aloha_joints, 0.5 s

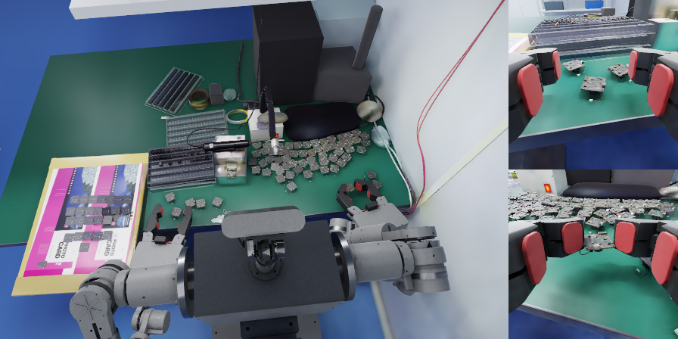R joints -75 115 20 109 -123 114 -111, 418 -420 59, 92 21 -34, 22 -97 -1, 15. L joints 140 96 -79 -104 12 -19 4, 385 345 59, 95 -17 -25, -19 -98 -6, 106. Camera -160 24 1284, 50 -3 -87, -10 -99 -2
[2.437, 1.682, -1.377, -1.823, 0.211, -0.335, 0.062, 1.00, -1.310, 2.011, 0.347, 1.895, -2.145, 1.994, -1.943, 0.14]

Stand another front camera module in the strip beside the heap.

[2.437, 1.682, -1.377, -1.823, 0.211, -0.335, 0.062, 1.00, -0.975, 2.018, 0.778, 1.883, -2.414, 2.062, -2.274, 0.06]
